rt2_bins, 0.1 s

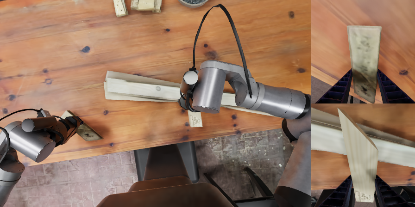R 242 -172 77, -15 0 -99, -2 -100 0, 45. L 224 323 44, 0 0 -100, 67 -74 0, 51. Camera 292 -43 791, -2 3 -100, -15 -99 -3

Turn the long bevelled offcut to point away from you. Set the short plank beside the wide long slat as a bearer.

0 125 140 128 128 128 128 255 127 136 128 128 128 120 229
